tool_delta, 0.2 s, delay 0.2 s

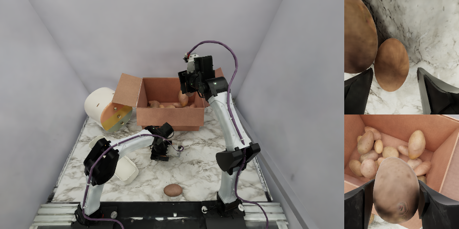R 75 475 559, -31 49 81, 93 -3 37, 57. L -81 822 345, 21 98 -4, -18 0 -98, 64. Camera 851, 0 78 62, 100 0 0

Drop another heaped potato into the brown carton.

R471522580492499507459 L492497514501501498458
